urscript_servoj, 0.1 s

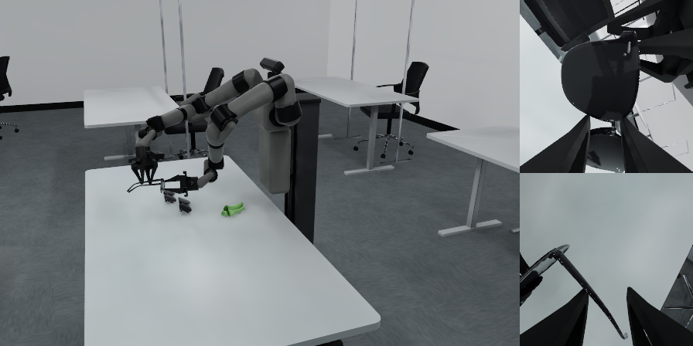R joints -56 22 -53 -82 -9 9 -70, 575 36 198, 2 41 -91, 86 46 23, 35. L joints -74 2 -120 -92 -118 -67 -90, 501 -1 158, 98 -18 -1, -7 -44 90, 28. Torso joints 618. Base. Camera 687 1755 840, -30 -89 -34, -95 32 0
servoj([-0.9811, 0.3848, -0.9213, -1.4270, -0.1610, 0.1525, -1.2223]) # right
rq_move(155) # right
servoj([-1.2910, 0.0342, -2.0926, -1.6102, -2.0661, -1.1728, -1.5692]) # left
rq_move(176) # left
set_torso([0.618])
set_base([0.000, 0.000, 0.0000])

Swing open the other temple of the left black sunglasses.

servoj([-0.9865, 0.3626, -0.9088, -1.3875, -0.2013, 0.0654, -1.2337]) # right
rq_move(189) # left
set_base([0.000, 0.000, -0.0001])
